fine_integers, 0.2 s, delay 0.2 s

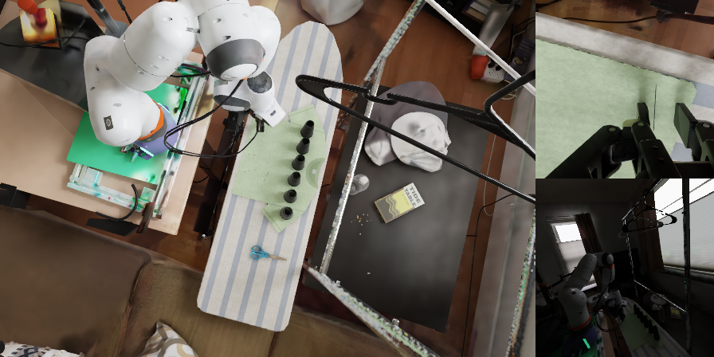R 284 187 158, -1 0 -100, -28 96 0, 26. Camera 435 -202 1425, -5 15 -99, 95 30 0
28442,18670,15783,4462,-30992,-7,2593

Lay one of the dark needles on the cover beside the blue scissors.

28853,18574,14381,4863,-31042,-15,2605
